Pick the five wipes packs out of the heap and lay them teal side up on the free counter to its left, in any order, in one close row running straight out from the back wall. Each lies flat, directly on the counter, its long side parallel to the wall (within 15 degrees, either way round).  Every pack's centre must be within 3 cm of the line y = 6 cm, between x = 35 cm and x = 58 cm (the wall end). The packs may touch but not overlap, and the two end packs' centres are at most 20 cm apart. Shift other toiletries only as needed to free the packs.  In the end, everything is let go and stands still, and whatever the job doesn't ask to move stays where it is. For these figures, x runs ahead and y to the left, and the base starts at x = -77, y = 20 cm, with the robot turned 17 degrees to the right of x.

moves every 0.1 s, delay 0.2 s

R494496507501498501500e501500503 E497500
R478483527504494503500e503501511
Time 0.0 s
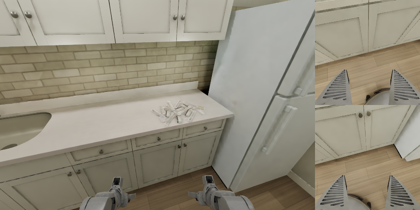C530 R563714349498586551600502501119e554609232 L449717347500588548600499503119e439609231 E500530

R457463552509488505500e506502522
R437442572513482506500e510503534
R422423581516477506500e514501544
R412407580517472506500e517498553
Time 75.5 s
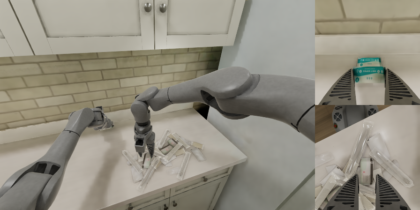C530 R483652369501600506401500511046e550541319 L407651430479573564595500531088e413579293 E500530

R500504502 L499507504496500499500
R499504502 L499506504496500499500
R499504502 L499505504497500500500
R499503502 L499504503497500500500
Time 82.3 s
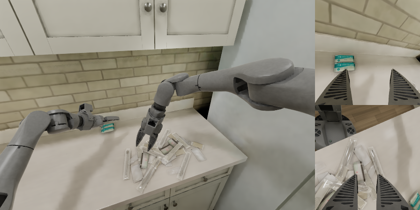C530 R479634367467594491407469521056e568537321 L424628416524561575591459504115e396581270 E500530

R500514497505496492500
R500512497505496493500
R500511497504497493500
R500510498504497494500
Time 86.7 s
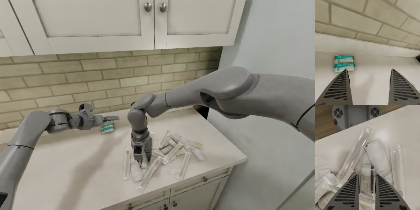C530 R480657364500600509400500503047e550541319 L424628416524561575591459504115e396581270 E500530

R498504499
R498504499
R498503500
R498503499
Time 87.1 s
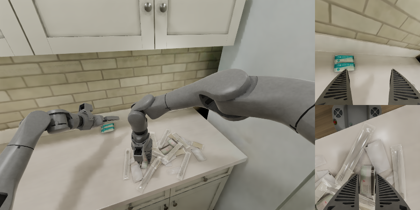C530 R480658364500600509400500503047e549542319 L424628416524561575591459504115e396581270 E500530

R498503499
R499503499
R499503499
R498503499
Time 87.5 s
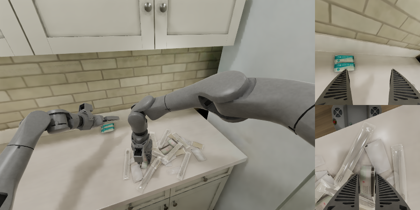C530 R480660364500600509400500503047e549543319 L424628416524561575591459504115e396581270 E500530

R498503499e502507499
R498503499e502508499
R500504498
R500504498
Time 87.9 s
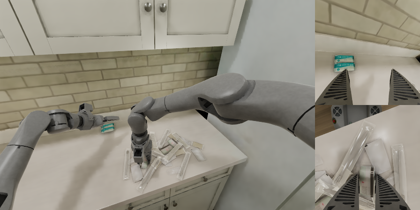C530 R479660364499600509400499502047e549545319 L424628416524561575591459504115e396581270 E500530

R500504498
R500504498
R500503498
R500503498
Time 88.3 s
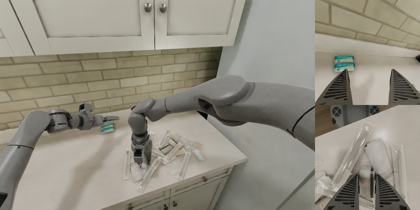C530 R479661364499600509400499503047e550545319 L424627416524561576591459503115e396581270 E500530

R500503498
R500503498
R500503498
R500503498
R501503498
R501503498500499505500
R500502498500499509500
R502502498499500506500
R502502498
R501502498
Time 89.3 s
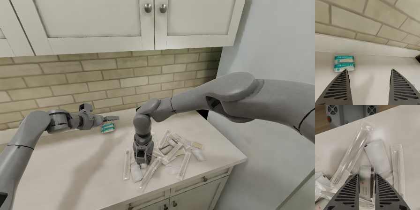C530 R479661365492599510400491502046e555544320 L424627416524561576591459503115e396581270 E500530

R501502498
R501502498
R501502497
R501502498
R501502498
R501502498
R501502498
R501502498
R501502498
R501502498
R501502498
R501502498
R501502498
R501502498
R501502498
R501502498
R501502498
R501502498
R501502498
R501502498
R501502498
R501502498
R501502498500500500495
R501502498500500500495
R501502498499500500490
R500502498499499501490
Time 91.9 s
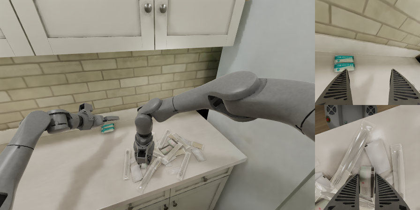C530 R479661365492599510400492503042e556544320 L424627416524561576591459503115e396581270 E500530

R499502497499499501490
R499502497499500500490
R499502497499500500495
R499502497499500500495
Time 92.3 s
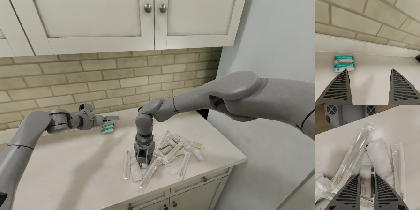C530 R480661365492599510400491502039e556543320 L424627416524561576591459503115e396581270 E500530

R499502497499500501495
R499502497499500501505
R499502497
R499502497
